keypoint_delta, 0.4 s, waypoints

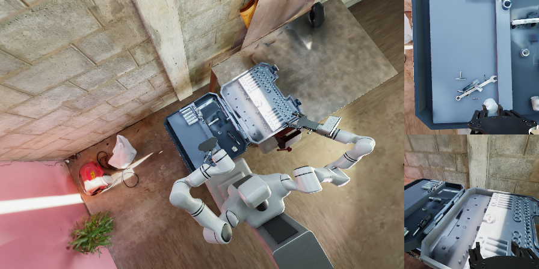R 503 918 204, -66 59 47, 60 2 80, 62. L 79 980 -14, 0 100 0, 88 0 48, 25. Camera 1086, 0 99 12, 100 0 0

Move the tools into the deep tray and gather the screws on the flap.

L579512516477501490523501511
